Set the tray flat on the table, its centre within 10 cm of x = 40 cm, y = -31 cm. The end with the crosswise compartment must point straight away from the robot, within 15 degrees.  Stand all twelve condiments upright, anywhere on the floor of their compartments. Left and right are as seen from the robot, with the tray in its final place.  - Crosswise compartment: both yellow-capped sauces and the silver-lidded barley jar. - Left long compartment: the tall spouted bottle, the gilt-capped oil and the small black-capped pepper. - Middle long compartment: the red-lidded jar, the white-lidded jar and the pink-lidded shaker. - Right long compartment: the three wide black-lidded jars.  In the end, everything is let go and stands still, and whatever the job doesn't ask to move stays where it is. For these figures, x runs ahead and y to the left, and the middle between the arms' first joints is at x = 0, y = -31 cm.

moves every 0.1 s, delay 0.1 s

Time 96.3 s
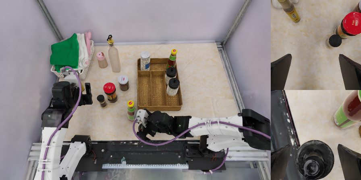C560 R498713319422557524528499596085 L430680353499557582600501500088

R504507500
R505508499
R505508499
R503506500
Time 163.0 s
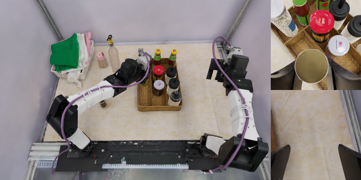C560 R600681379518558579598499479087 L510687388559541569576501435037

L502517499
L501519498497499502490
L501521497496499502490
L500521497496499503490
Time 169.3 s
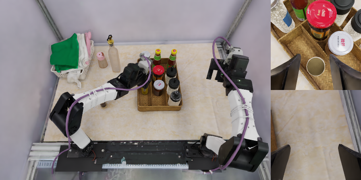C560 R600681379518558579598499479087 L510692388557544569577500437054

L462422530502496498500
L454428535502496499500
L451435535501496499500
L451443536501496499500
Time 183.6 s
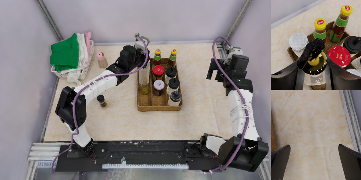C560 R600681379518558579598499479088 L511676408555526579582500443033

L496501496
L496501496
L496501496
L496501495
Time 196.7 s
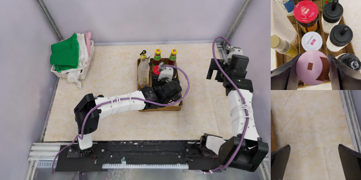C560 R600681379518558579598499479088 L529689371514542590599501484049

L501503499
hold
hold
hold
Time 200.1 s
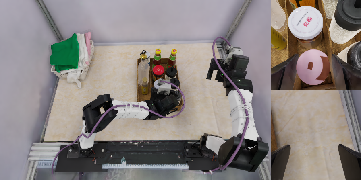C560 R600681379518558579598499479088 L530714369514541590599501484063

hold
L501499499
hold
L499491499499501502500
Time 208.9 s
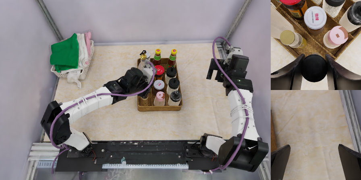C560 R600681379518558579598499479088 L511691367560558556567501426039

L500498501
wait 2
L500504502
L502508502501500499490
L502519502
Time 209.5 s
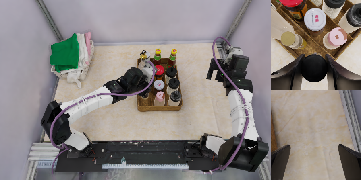C560 R600681379518558579598499479088 L512691367560557556568500426039

L501530502
L498543500
L496550498
L496548499
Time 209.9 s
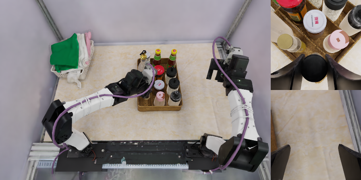C560 R600681379518558579598499479088 L513698368561556556568500426039

L496543499
L497535500
L497529500
L495524499
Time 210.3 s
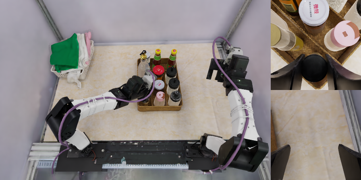C560 R600681379518558579598499479088 L513708368561556556568500426039

L493523497499500502490
L492520496498500503490
L492518497498500503490
L492516496498500503490
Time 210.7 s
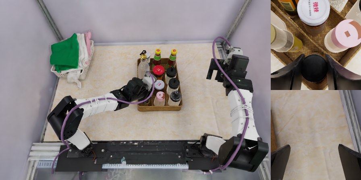C560 R600681379518558579598499479088 L513710368561555557568500426039

L492515496498500503490
L491516496498500503490
L491516496498500503490
L492514496498500503490
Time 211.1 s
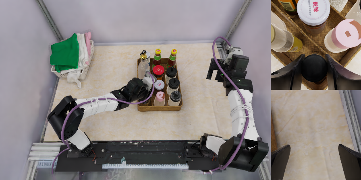C560 R600681379518558579598499479088 L512712368561556556568500426039

L494509498
L498503500
L498502499
L499502499
L499502499
L499502499
L499502499
L499502499
L499502499
L499502499
L499502499
L499502499
L499502499500500501540
L499502499499500501540
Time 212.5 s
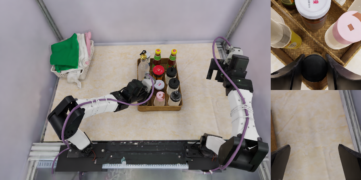C560 R600681379518558579598499479088 L512713367560557556567501426040

L499502499499500501540
L499501500500500500515
L500500500500500500511
L499501500500500500507
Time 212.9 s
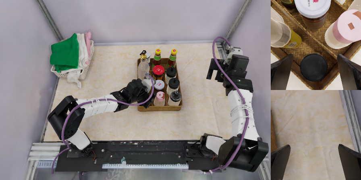C560 R600681379518558579598499479088 L511714367560557555567501426088

L500500500
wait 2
L494494500499498501500
L489489499499496502500
L480478499499494502500
L474465500500492501500
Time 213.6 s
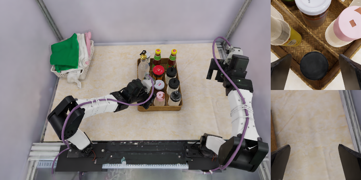C560 R600681379518558579598499479088 L510715366559560554567501426088

L469454500501491499500
L466450500501491498500
L458445499500491499500
L450440498499490499500
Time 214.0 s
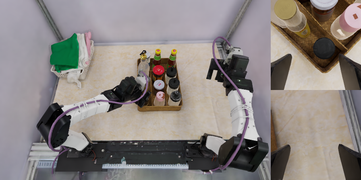C560 R600681379518558579598499479088 L500703365556558559572501430088

L448440497498490500500
L450443494498490500500
L462457493498492501500
L471469494498494501500
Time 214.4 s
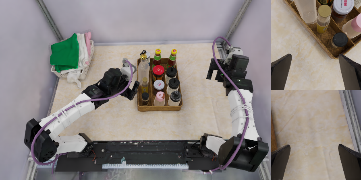C560 R600681379518558579598499479088 L486684367550555566579501439088

L482483494498497502500
L490489496498498501500
L495490496
L498488497
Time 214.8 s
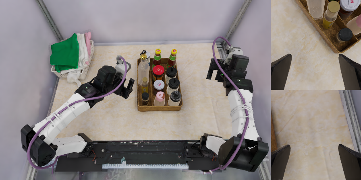C560 R600681379518558579598499479088 L482683366547559566581501441088

L499486499
L499485499
L499486500
L499491499
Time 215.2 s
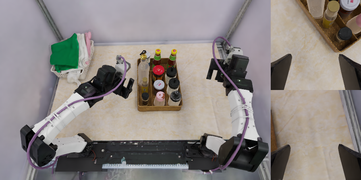C560 R600681379518558579598499479088 L482681366547558566581501441088

L499497499
hold
hold
hold
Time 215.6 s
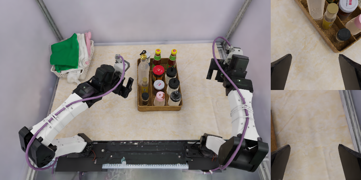C560 R600681379518558579598499479088 L481680366548557567581501441088

hold
hold
hold
hold
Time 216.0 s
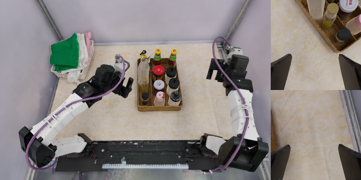C560 R600681379518558579598499479088 L481680366548557567581501441088

hold
hold
hold
hold
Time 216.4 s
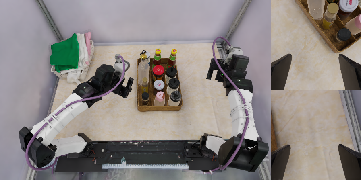C560 R600681379518558579598499479088 L481680366548557567581501441088

hold
hold
hold
hold
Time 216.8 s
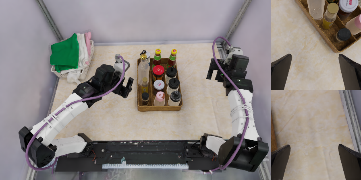C560 R600681379518558579598499479088 L481680366548557567581501441088

done
